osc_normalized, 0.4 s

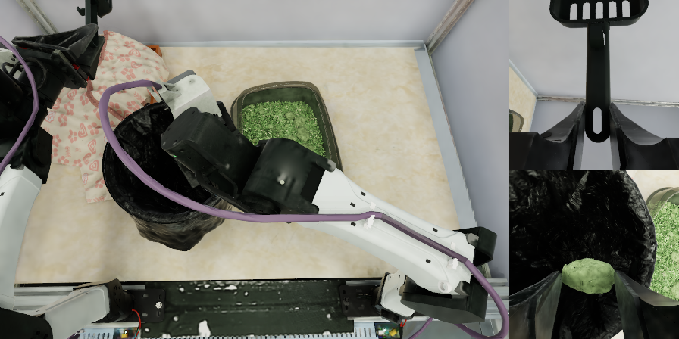R 262 81 295, 66 42 -62, 55 -83 3, 51. L 447 271 371, 97 -26 -2, 3 4 100, 21. Camera 39 3 789, 35 -2 -94, -2 -100 1

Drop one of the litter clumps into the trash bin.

[-0.198, 0.371, -0.049, -0.003, -0.036, 0.070, 0.79, 0.000, 0.000, 0.000, 0.000, 0.000, 0.000, 1.00]
